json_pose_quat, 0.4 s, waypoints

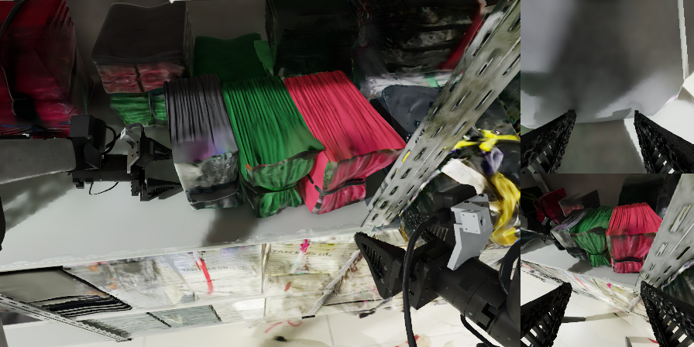R 199 -188 205, 83 36 -42, 32 -93 -16, 93. L 456 150 42, 10 -94 -33, -99 -7 -10, 79. Camera 53 7 574, 57 -7 -82, -11 -99 1
{"right": {"position": [0.199, -0.188, 0.205], "rotation": [0.156, -0.836, -0.095, -0.517], "gripper": 0.093}, "left": {"position": [0.456, 0.150, 0.042], "rotation": [0.364, 0.577, -0.576, 0.450], "gripper": 0.079}}

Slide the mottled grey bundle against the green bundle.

{"right": {"position": [0.199, -0.188, 0.206], "rotation": [0.155, -0.838, -0.094, -0.516], "gripper": 0.094}, "left": {"position": [0.462, 0.163, 0.050], "rotation": [0.336, 0.574, -0.593, 0.453], "gripper": 0.080}}
